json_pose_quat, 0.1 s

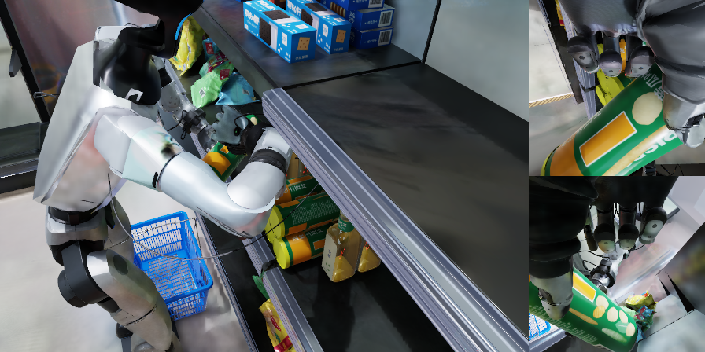R 187 47 247, 22 66 -72, 73 -60 -33, 62, tips -12 -55 142, -11 -144 140, 8 -81 91, 21 -85 88, 33 -90 77. L 192 119 179, 0 -88 48, 51 -42 -75, 59, tips -44 79 113, -36 159 109, -15 99 72, 1 101 74, 16 98 65. Camera 59 -638 710, 21 75 -63, 96 -27 0
{"right": {"position": [0.187, 0.047, 0.247], "rotation": [0.287, -0.859, -0.346, -0.243], "gripper": 0.062, "thumb": [-0.012, -0.055, 0.142], "index": [-0.011, -0.144, 0.140], "middle": [0.008, -0.081, 0.091], "ring": [0.021, -0.085, 0.088], "little": [0.033, -0.090, 0.077]}, "left": {"position": [0.192, 0.119, 0.179], "rotation": [0.227, 0.133, 0.491, -0.831], "gripper": 0.059, "thumb": [-0.044, 0.079, 0.113], "index": [-0.036, 0.159, 0.109], "middle": [-0.015, 0.099, 0.072], "ring": [0.001, 0.101, 0.074], "little": [0.016, 0.098, 0.065]}}

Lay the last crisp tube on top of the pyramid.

{"right": {"position": [0.185, 0.051, 0.236], "rotation": [0.289, -0.860, -0.340, -0.247], "gripper": 0.065, "thumb": [-0.012, -0.056, 0.142], "index": [-0.011, -0.143, 0.140]}, "left": {"rotation": [0.227, 0.134, 0.491, -0.831], "gripper": 0.041, "thumb": [-0.044, 0.078, 0.112]}}
